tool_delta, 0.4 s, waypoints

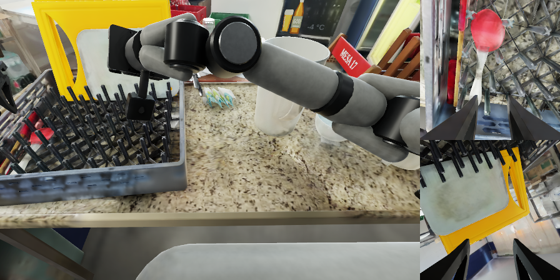R -160 184 404, -56 45 69, -82 -41 -40, 44. L -452 280 370, 4 100 5, 95 -5 30, 30. Base. Camera 447, 0 71 71, 100 -1 0

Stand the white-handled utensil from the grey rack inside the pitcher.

R500500500500500500501 L489479573508496498501
